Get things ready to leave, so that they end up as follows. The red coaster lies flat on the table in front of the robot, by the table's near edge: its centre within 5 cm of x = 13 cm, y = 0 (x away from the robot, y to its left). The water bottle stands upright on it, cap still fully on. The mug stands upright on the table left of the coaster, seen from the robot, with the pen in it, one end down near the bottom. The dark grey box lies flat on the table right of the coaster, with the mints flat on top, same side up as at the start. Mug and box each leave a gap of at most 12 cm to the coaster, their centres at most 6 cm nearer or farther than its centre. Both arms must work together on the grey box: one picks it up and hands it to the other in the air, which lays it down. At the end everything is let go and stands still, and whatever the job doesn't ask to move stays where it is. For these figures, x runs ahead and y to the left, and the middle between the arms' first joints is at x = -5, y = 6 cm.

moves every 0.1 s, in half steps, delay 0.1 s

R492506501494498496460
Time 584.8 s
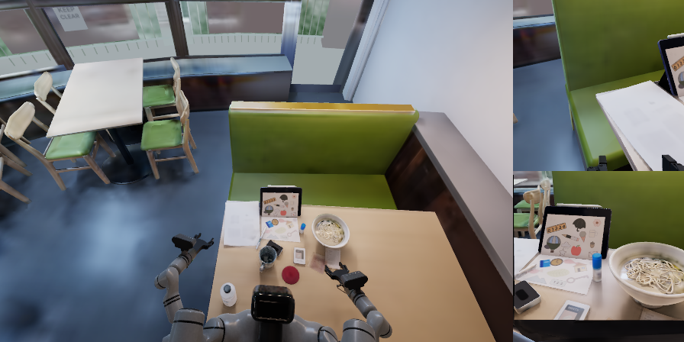C550 R600787350484558580598500519066e580745243 L442786386528558576593503464066e441749276

R482512504488494491460
R469518509480490486460e537496508
R463524509474488481465e549496519
R465524510475484477476
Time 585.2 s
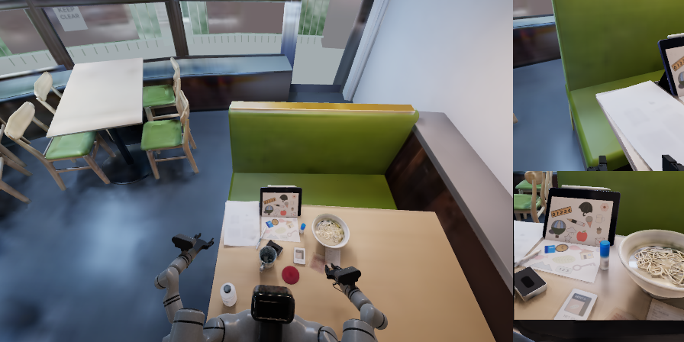C550 R595791351485567572597497523016e583745245 L442786386528558576593503464066e441749276

R465526510473486478492
R460526512473486478500
R458524513474486480500e546500577
R458524513472486482500e550494586
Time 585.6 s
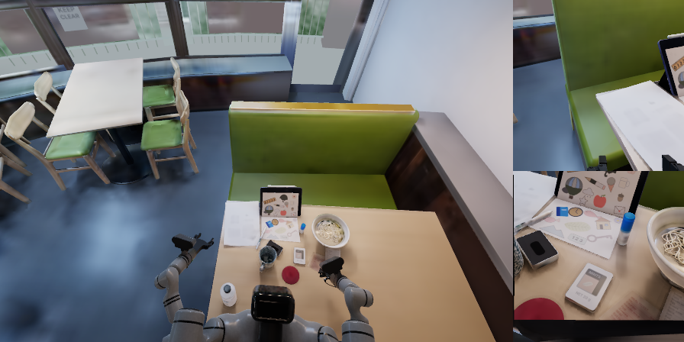C550 R587797352490582556594489533000e589747257 L442786386528558576593503464066e441749276

R470524511472484476500
R464524513473484478500
R456524513474486481500e508484607
R456524513474486481500e504474609
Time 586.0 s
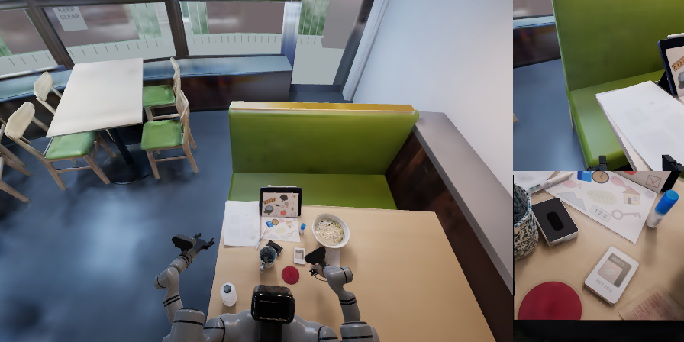C550 R579803353498593537588484544000e593745275 L442786386528558576593503464066e441749276

R465522515476486479500
R475512513485492486500
R474510509488492491500e494478555
R479512505487494492500e499474551
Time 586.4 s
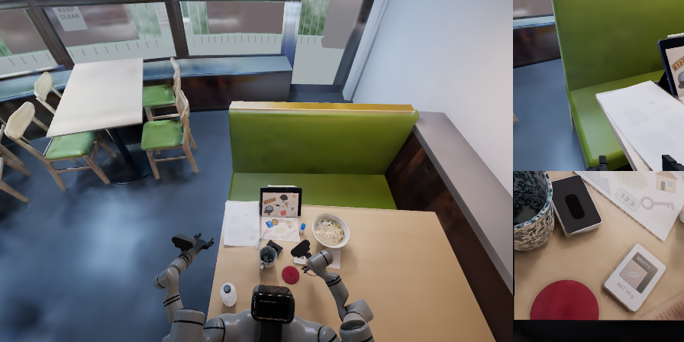C550 R573807355506597523583482553000e591741292 L442786386528558576593503464066e441749276

R482508509489494493500
R484506508494496494500
R484508503494496494500
R488506502495496498500e498484524
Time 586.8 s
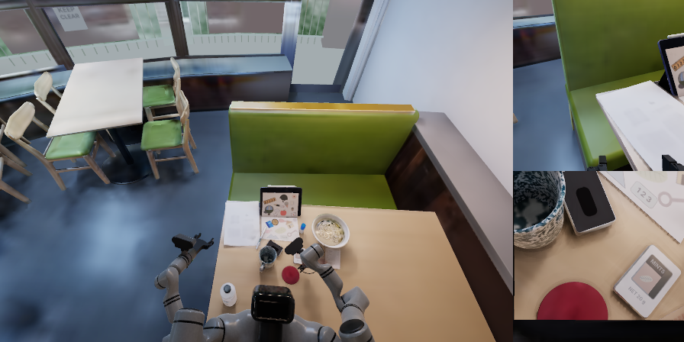C550 R570810356510598516581482557000e590738300 L442786386528558576593503464066e441749276

R491504503495498498500e502482523
R494504506496498495500
R489504506496496495500
R486506503495496498500
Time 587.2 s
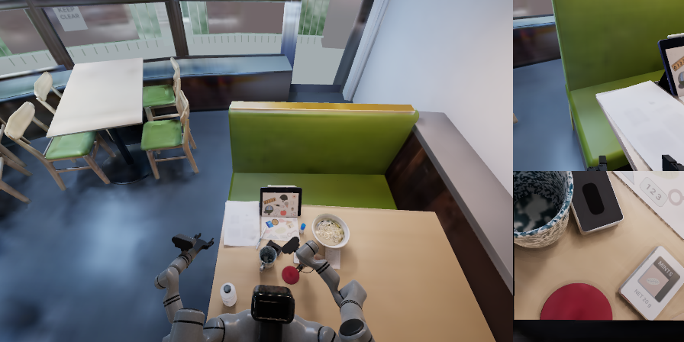C550 R568811356513598512579482559000e588735304 L442786386528558576593503464066e441749276

R491504503
R492500503
R496498501e505492507
R496500501e505492507
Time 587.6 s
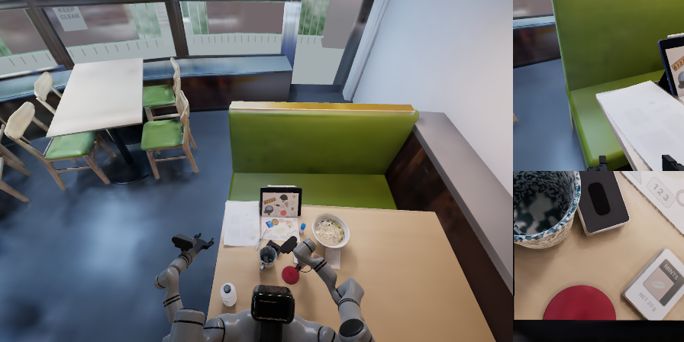C550 R567812356514598510578483560000e587735306 L442786386528558576593503464066e441749276

R499498504
R499498504
hold
hold
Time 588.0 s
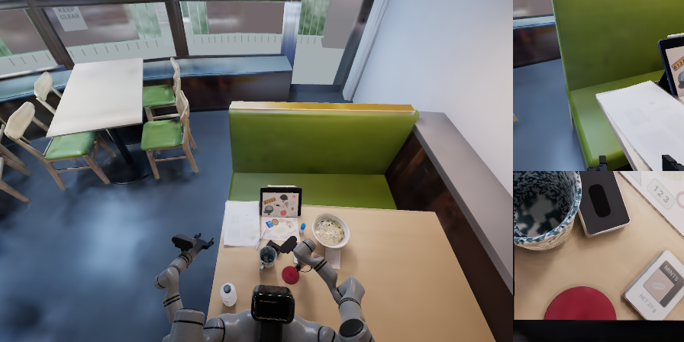C550 R567811357514598511578483560000e587734307 L442786386528558576593503464066e441749276

hold
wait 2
R498504501
R494508500
R492508501
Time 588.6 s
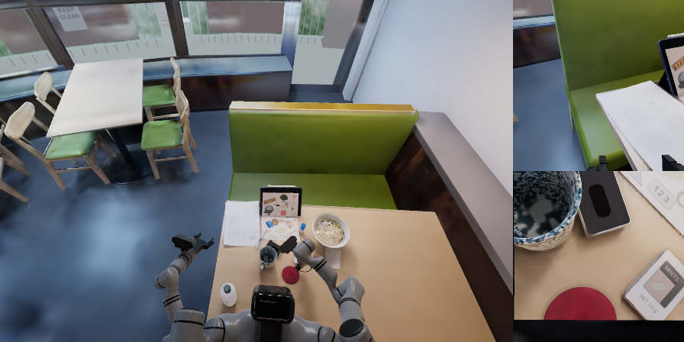C550 R566812357514598511578483560000e587734307 L442786386528558576593503464066e441749276

R492510501
R492510501
R494508500e501492508
R492508501e503492509
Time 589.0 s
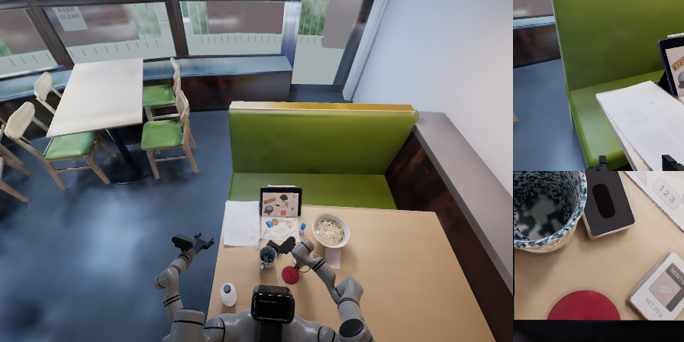C550 R565814357514599511578483560000e586734307 L442786386528558576593503464066e441749276

R497510503
R496508501
R496510499
R496512499
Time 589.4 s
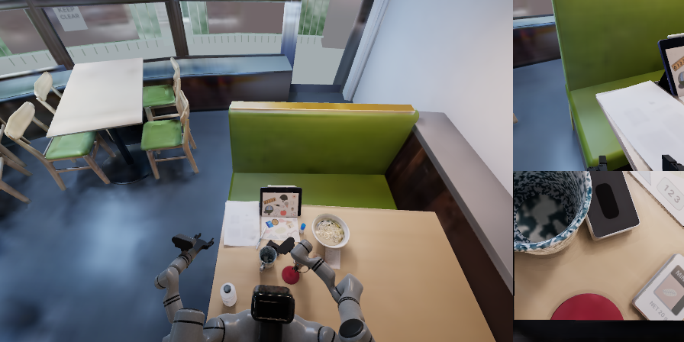C550 R564816357514598511578483560000e586733308 L442786386528558576593503464066e441749276

R497510499
R499508498e505492507
R500506500e505490509
R503502503
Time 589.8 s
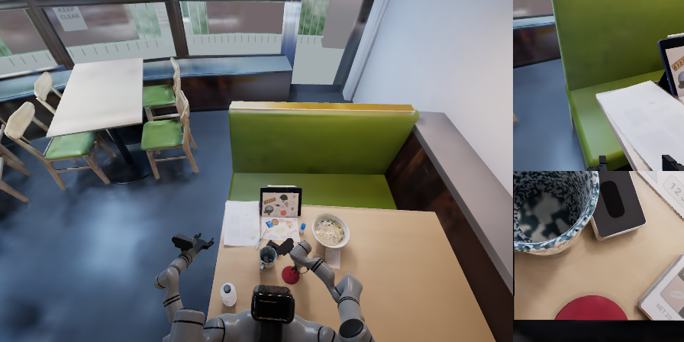C550 R564818357514599511578483560000e586733308 L442786386528558576593503464066e441749276

R501504502
R499506498
R499506498
R499506498
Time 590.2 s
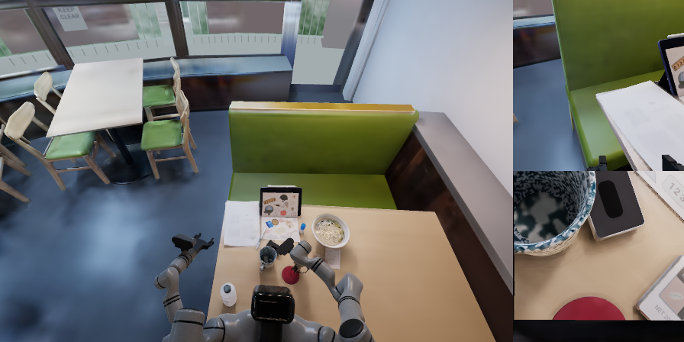C550 R564818357514598511578483560000e586732308 L442786386528558576593503464066e441749276

R501506497
R499506498e505492507
R501506497e505492507
R503502503
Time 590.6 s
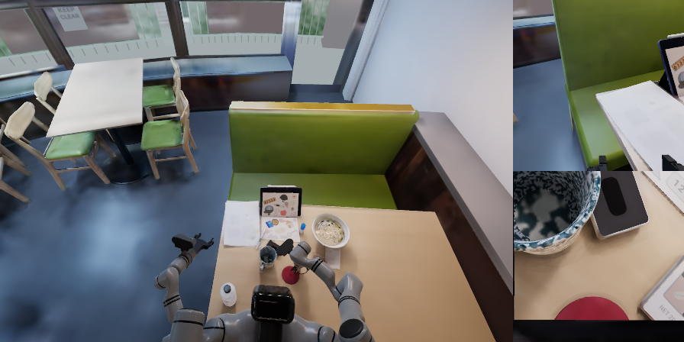C550 R564819357514599511578483560000e587732309 L442786386528558576593503464066e441749276

R503504501
R500500500
hold
R500498500
R499496498
hold
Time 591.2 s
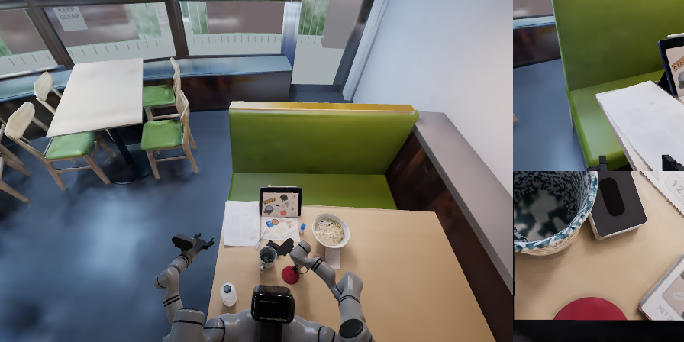C550 R564819357514598511578483560000e587732309 L442786386528558576593503464066e441749276

hold
hold
hold
R493500492 L502498493500504500500
R487502488 L502496489500508500500
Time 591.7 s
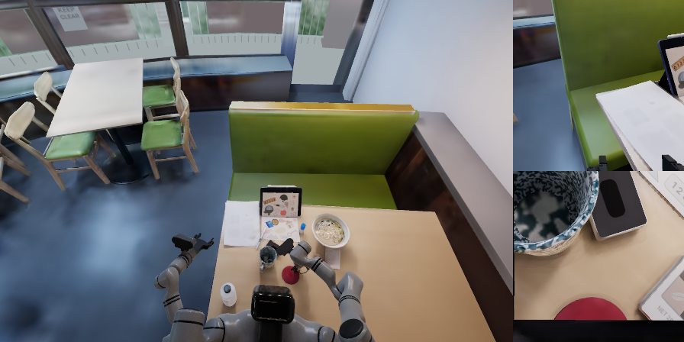C550 R564819357514598511578483560000e587732309 L443786386528558576593503463066e440748276

R477502483498492501500 L503492471500514500500
R469502479497488499500 L504488458500522500500e442480474
R461502473498484501500 L503486454498524501500e435476472
R455500474500482500500 L497486455498522501500
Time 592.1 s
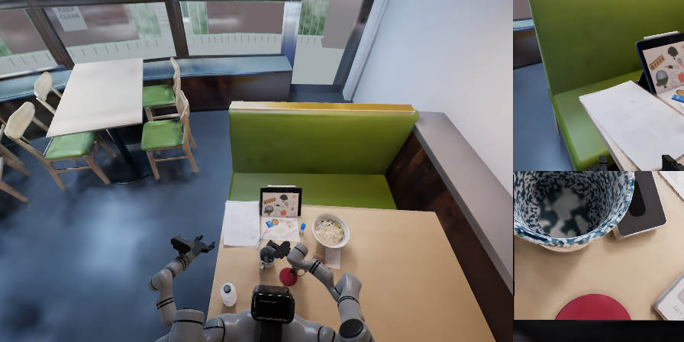C550 R559819354513598511575483564000e586733309 L445784380538558572588503452066e434746273

R456500471500480500500 L503484454500524500500
R457502468500480500500e495498504 L505486454498524501500
R458502466498482501500e498496505 L503486454498524501500
R458500470501480502500 L503486454500524500500
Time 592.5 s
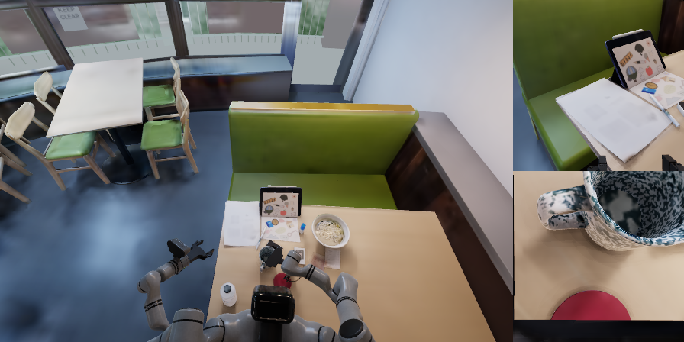C550 R551819348512598513565482574000e584734308 L446781371550558564578503437066e426742271

R459498468501480502500 L503484454500524500500
R461500461498480501500 L506484456497524499500
R463502462500482500500 L506484456498524501500
R463502460500482500500 L506482458500526500500
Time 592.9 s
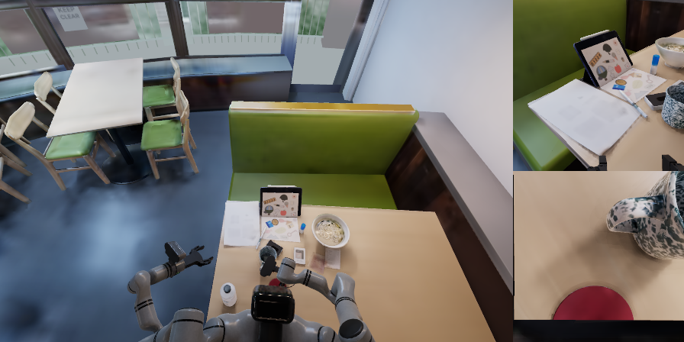C550 R543819341510598514555482582000e582734308 L448778361560558554566502425066e420739271

R466500459498482501500e493494509 L506482458500526500500
R468500463498482501500e494490513 L506482458500524500500
R473498471501482502500 L506484458500524500500
R476498474503486501500 L506484458500524500500
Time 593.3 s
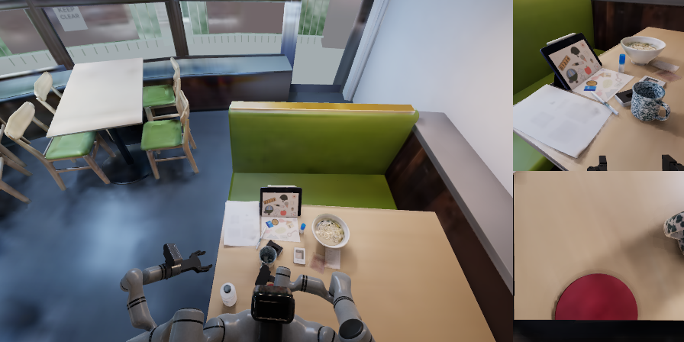C550 R537819334508599515544483588000e581734309 L449775352569558542551502414066e415735272

R482500479500490500500 L508482457500526500500
R487502481498492501500e494490513 L509484454500526500500
R503492501e509480520 L507484455500526500500
R516478522 L507484455499524498500
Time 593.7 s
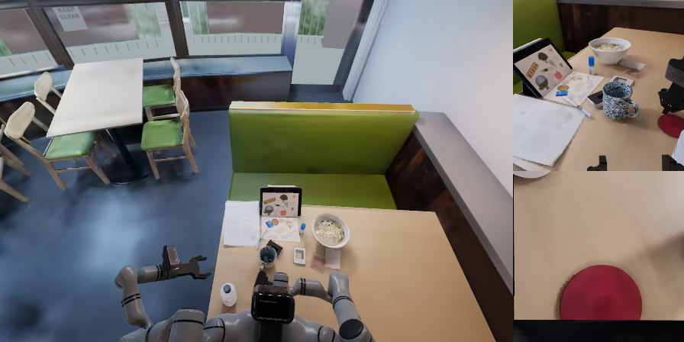C550 R534819329507599515538483591000e581733309 L451772343576558529535502406066e411732274

R543472527501506502500 L508484461499522498500
R560470519498510505500 L506486464500522500500
R562476514498512505500 L505490473500518500500
R563478510498514507500 L503490473498514501500
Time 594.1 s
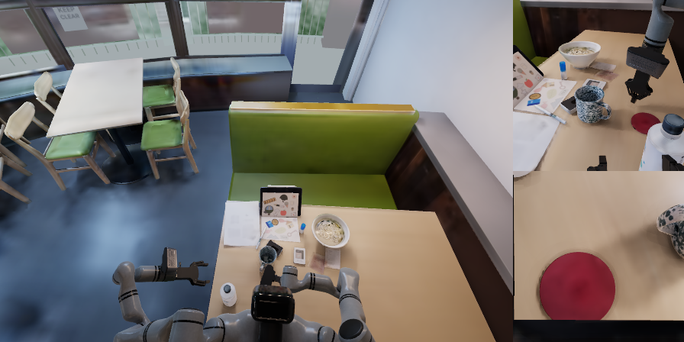C550 R542814334505599514542485590000e589729310 L452769335580557517520501402066e409729276

R563476505497514510500 L505490471500516500500e483480500
R573474508496518508500 L505488471500518500500e481476500
R568466512497520510500 L501490472500516500500
R562460514498520511500 L503488471500516500500
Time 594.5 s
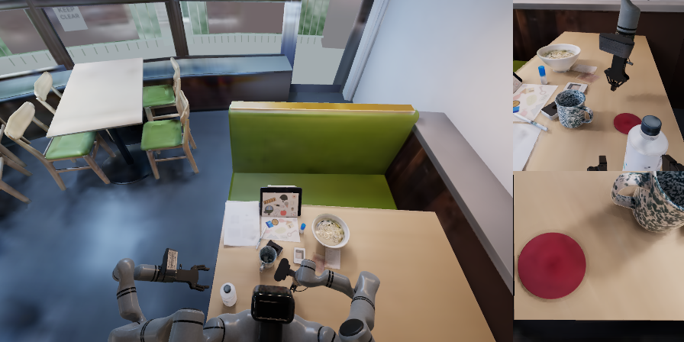C550 R554808335500599512552490585000e603725306 L454767330582557508509501400066e406726277

R558460515498518511500 L505490471500516500500
R539476509498512507500 L502494482500510500500
R529478509500510506500 L504496486500508500500e483478495
R520474510499510509500 L504494486500508500500e482474496
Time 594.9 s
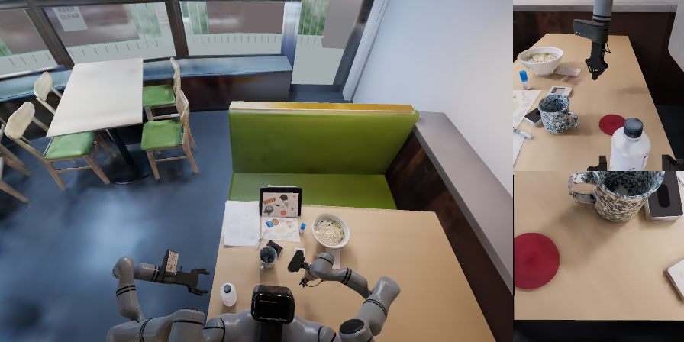C550 R564801338494599511561495579000e613719301 L454765325582557500500501400066e405724278

R526474512500510506500 L497494491501506502500
R520480508499508504500 L499496492
R515484507499508504500 L501498491500504500500
R510488505501506504500e507502489 L499498492
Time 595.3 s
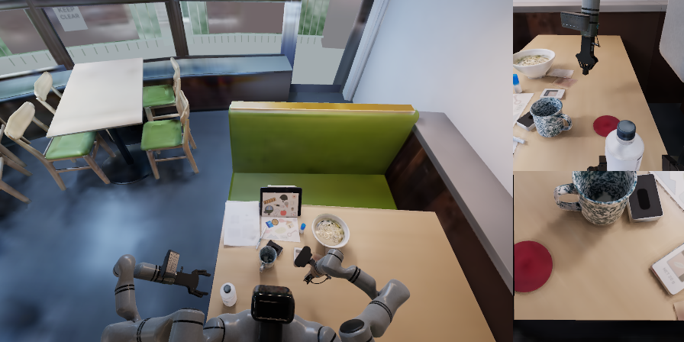C550 R568796340490599511566498575000e617717299 L455764323582557497496501400066e403721277

R510490505 L500498494498504501500e489480498
R509492501499502503500 L501498496e487478498
R508492504499504503500 L497498499
R510492503 L499500496500502500500
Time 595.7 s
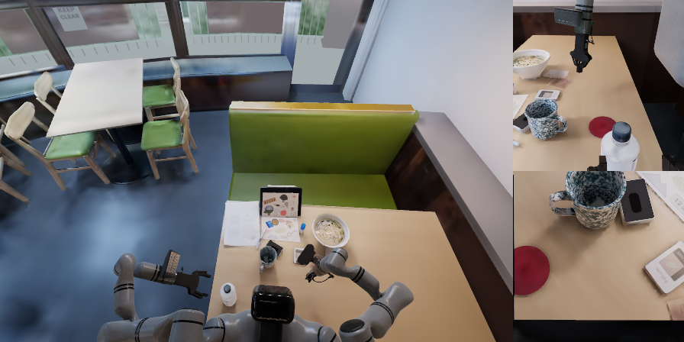C550 R569794341489599512568499573000e618716297 L455764322582557495494501400066e401719277

R510492503499504503500 L499500496
R507494502 L499498496
R504498501
Le493490498
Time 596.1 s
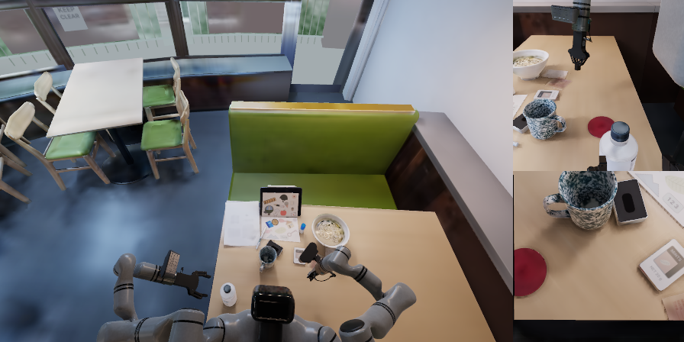C550 R571793341488599511570500572000e619715296 L455764321582557495493500400066e401718277

Le493490498
hold
hold
hold
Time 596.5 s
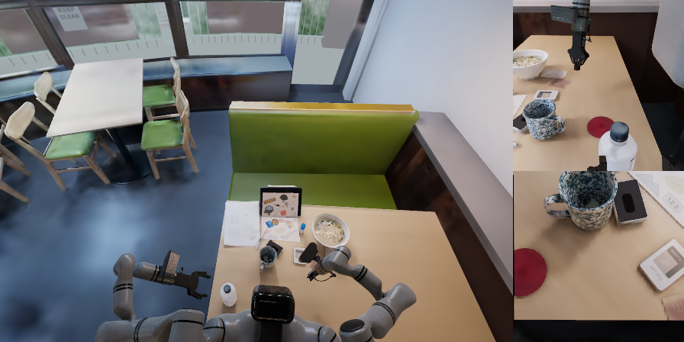C550 R571793341488599511570500572000e619715297 L455764321582557494493500400066e401717277

R484504497500500500534
R468510492503498501534
R442514486503494501526
R431516486501492504508
R435512489501492504500
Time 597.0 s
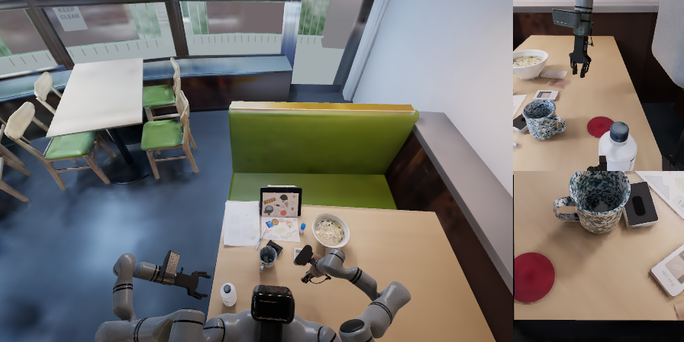C550 R564795339487598512569500572033e616718298 L455764321582557494493500400066e400717277

R437514488503494501500
R429516485503492501500
R424516482501492504500
R426516484501492504500
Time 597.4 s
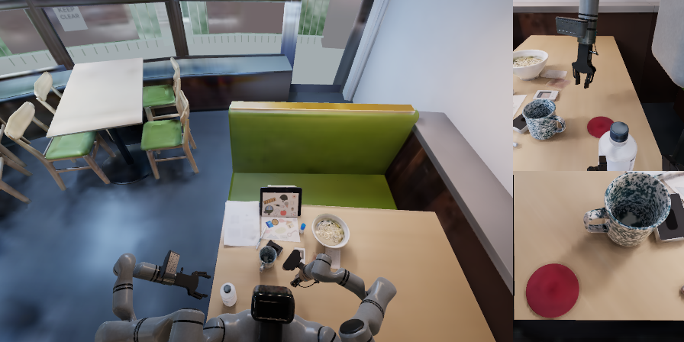C550 R551799336486598512566500575034e609723302 L455764321582557494493500400066e400717277

R426516484503492501500
R427516485503494501500e443534512
R424516484503492503500e441534508
R426518482501492504500
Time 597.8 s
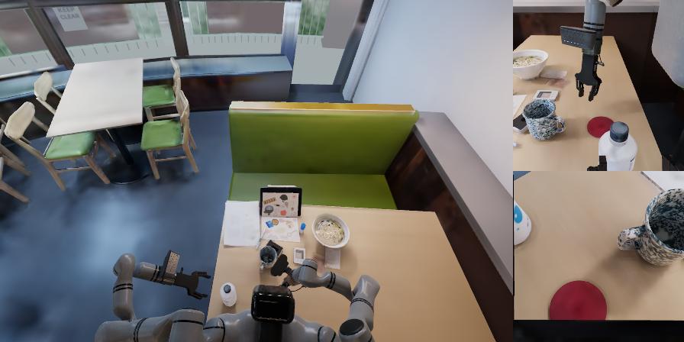C550 R537802333484598513563500578034e599729305 L455764321582557494493500400066e400717277

R426518482501492502500
R424516484501494502500
R424514482501494504500
R431514486503494503500
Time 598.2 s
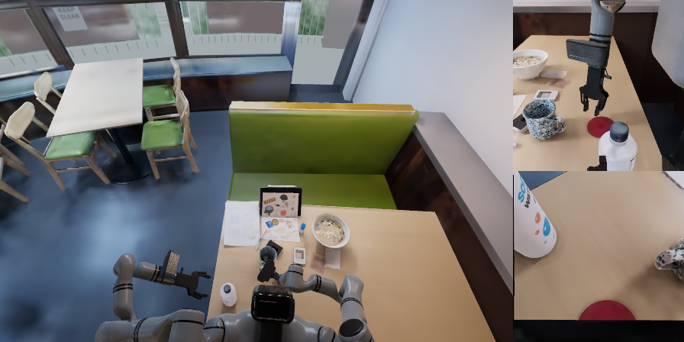C550 R524806330482598513560500580034e589733307 L455764321582557494493500400066e400717277

R452508491
R462510494
R466514499501496502500e479490518
R465514497e482486521
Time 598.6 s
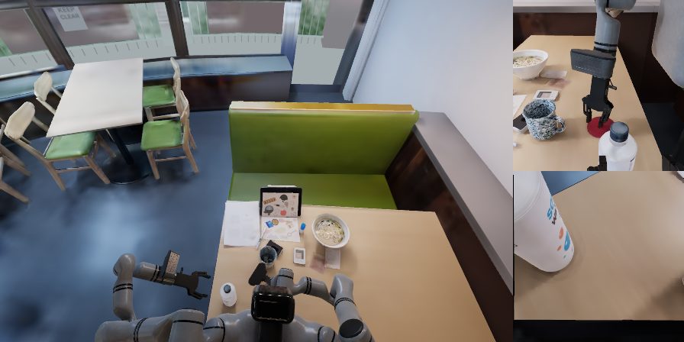C550 R515809328481597513558500581034e581735307 L455764321582557494493500400066e400717277

R475510502
R481508500
R484508502
R486510503e493486517
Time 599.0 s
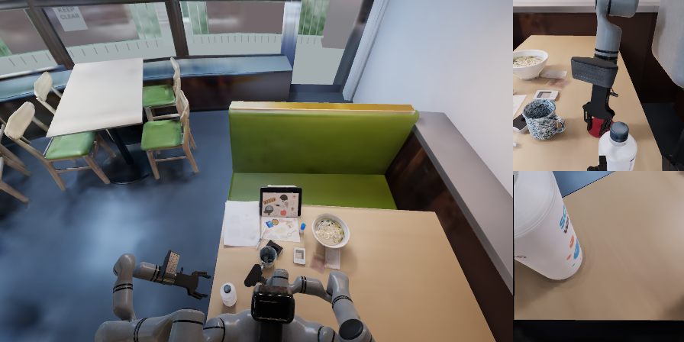C550 R511811328481597513557500582034e578733310 L455764321582557494493500400066e400717277

R489510504e495482521
R493508509
R494508508
R494506502
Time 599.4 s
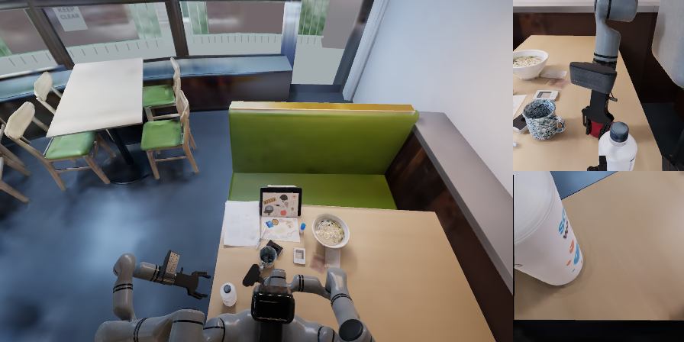C550 R509813329480597513557500582034e577731312 L455764321582557494493500400066e400717277

R494502500e498488511
R496500499e498488511
hold
hold
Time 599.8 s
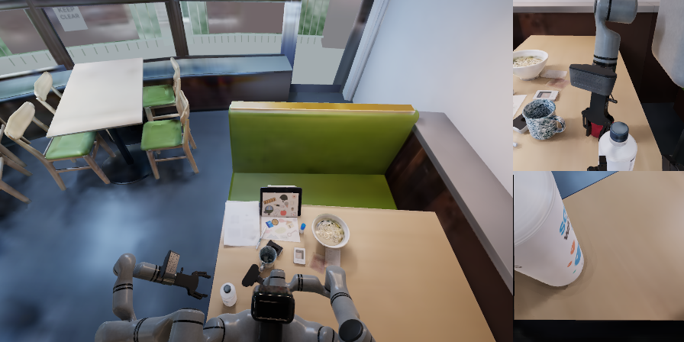C550 R508814329480597513557501582034e577730313 L455764321582557494493500400066e400717277

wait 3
R498504501
R498508501
R500510500
R500510500
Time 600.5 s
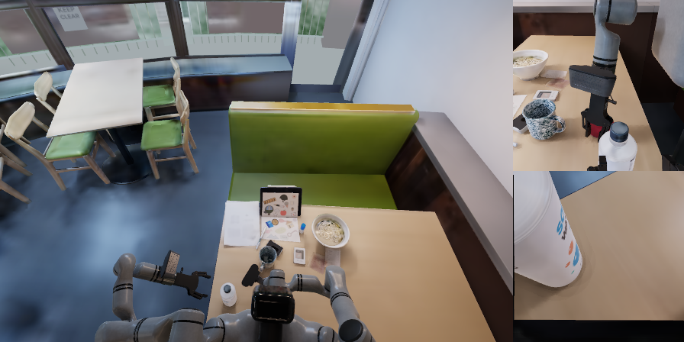C550 R508815330480597514557500582034e577730313 L455764321582557494493500400066e400717277

R500508500e500486513
R499506498e499484515
R501504502
R501504502
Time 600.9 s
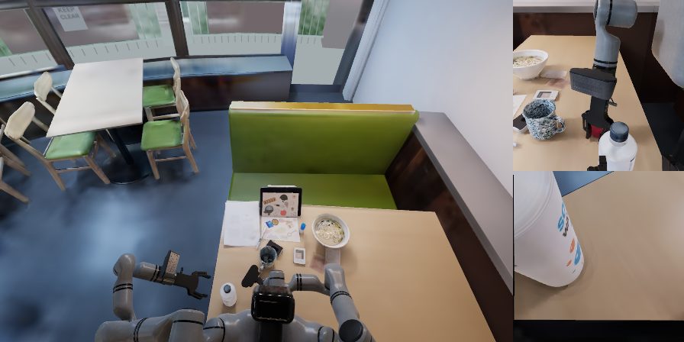C550 R508816329480597513557500582034e576729315 L455764321582557494493500400066e400717277

R501504502
R500504500
R500504500e500486511
R500506500e498484513
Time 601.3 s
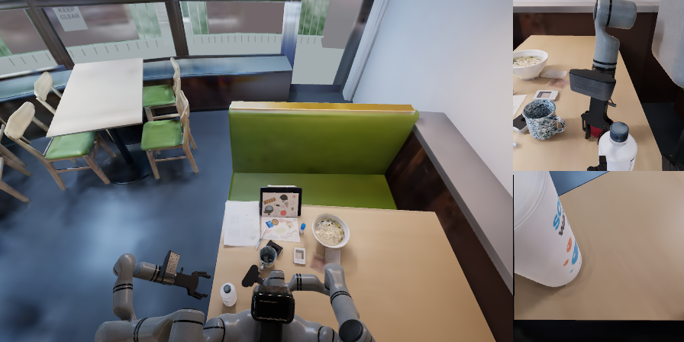C550 R508817329480597513557500582034e576729315 L455764321582557494493500400066e400717277

R501504504
hold
R500504500
R500504500
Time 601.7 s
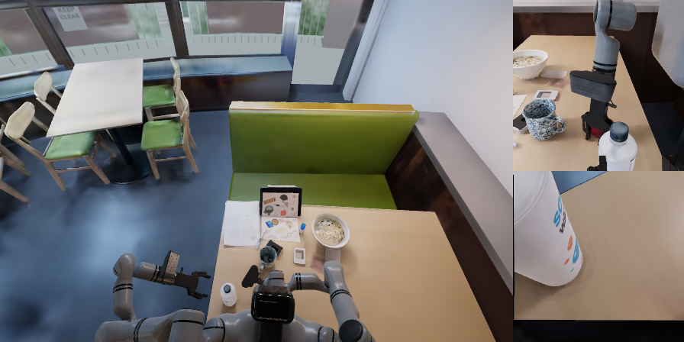C550 R508818329480597513557500582034e576727316 L455764321582557494493500400066e400717277

R500504500
R500500500
hold
R500498500
R502496499
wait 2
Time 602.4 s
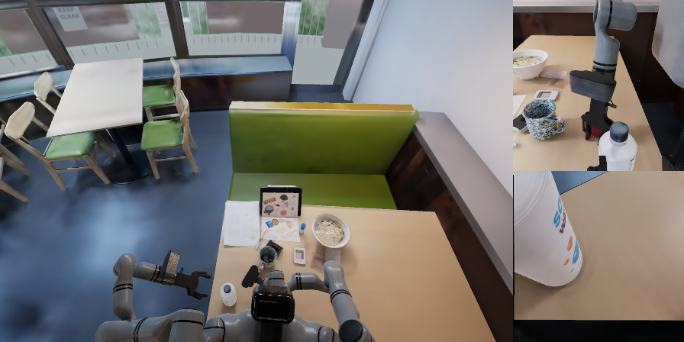C550 R508818329480597513557500582034e576727316 L455764321582557494493500400066e400717277

R509500495
R516500490
R526502484
R532502482
